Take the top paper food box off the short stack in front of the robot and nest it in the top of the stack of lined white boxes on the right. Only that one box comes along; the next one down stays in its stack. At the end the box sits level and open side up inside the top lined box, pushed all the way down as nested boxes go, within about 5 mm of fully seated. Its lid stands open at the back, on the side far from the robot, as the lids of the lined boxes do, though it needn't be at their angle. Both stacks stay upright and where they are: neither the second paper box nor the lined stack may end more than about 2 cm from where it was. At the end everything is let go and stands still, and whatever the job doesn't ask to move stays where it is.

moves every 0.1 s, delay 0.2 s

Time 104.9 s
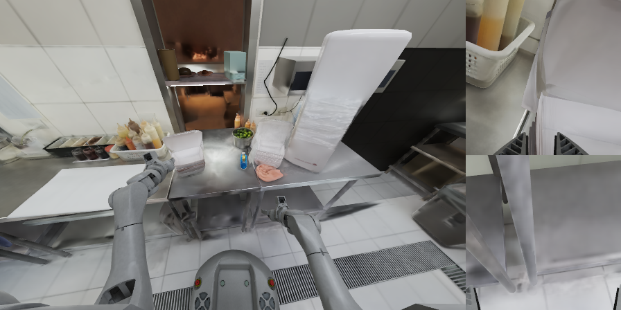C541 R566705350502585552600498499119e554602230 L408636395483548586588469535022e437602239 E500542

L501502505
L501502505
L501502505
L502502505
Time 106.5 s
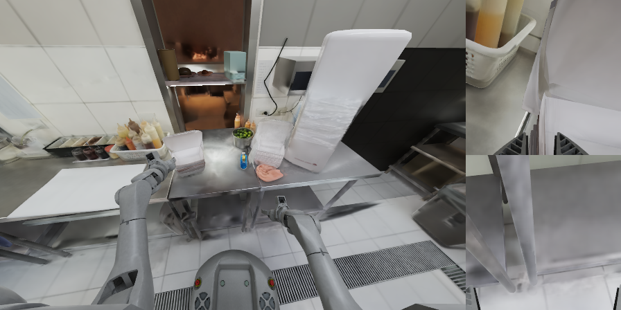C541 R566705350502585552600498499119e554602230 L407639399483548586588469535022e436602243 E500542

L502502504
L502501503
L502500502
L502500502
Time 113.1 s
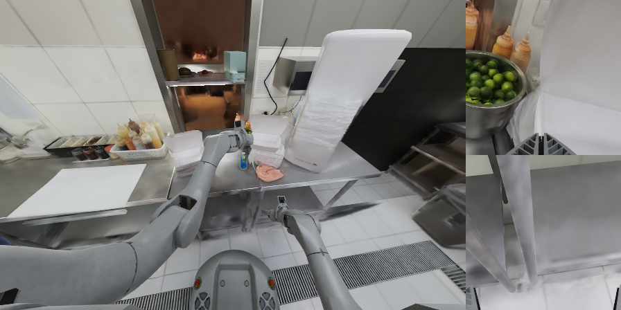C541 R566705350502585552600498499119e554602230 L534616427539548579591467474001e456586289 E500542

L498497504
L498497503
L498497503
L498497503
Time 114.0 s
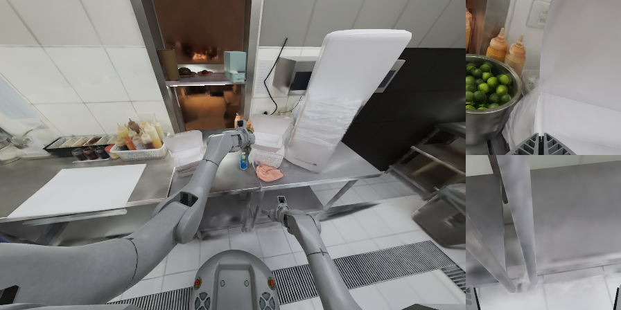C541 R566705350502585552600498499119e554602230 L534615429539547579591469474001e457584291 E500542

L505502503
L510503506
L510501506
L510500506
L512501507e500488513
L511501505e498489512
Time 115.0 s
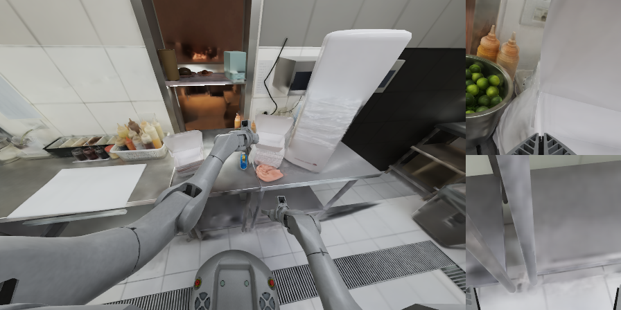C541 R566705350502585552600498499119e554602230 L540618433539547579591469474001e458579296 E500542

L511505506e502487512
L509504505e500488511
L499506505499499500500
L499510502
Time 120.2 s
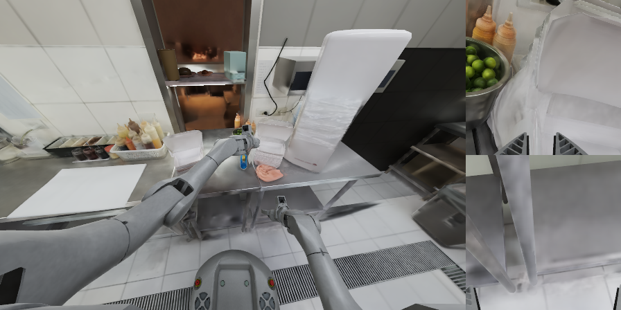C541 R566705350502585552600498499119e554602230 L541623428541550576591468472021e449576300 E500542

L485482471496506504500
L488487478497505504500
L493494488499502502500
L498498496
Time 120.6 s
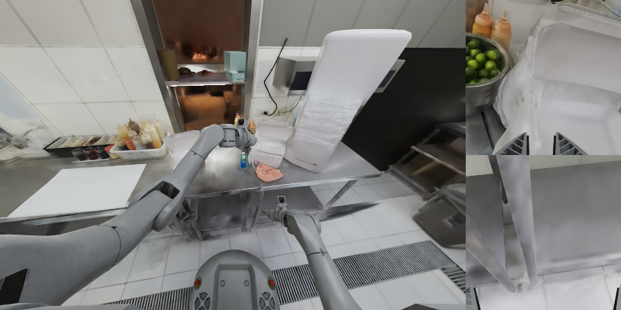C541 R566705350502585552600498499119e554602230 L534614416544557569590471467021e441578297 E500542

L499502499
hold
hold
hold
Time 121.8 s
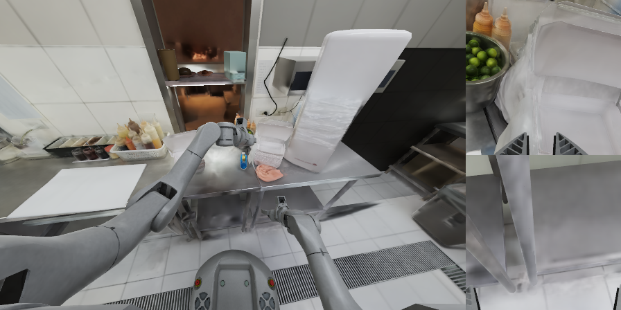C541 R566705350502585552600498499119e554602230 L533613414544558569590472466021e440579296 E500542

hold
hold
hold
hold
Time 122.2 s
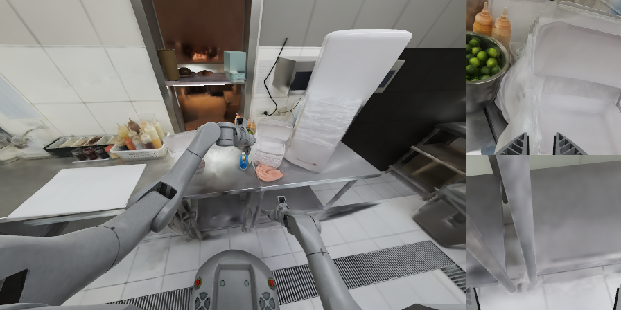C541 R566705350502585552600498499119e554602230 L533613414544558569590472466021e440579296 E500542

done
